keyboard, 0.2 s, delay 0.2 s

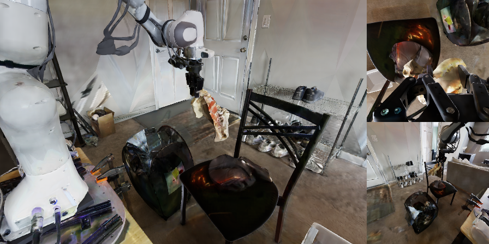R 49 295 865, 3 100 2, -41 0 91, 47. Camera 483, -1 46 89, 100 2 0

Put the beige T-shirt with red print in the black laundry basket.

> a22 w20 e3 x33
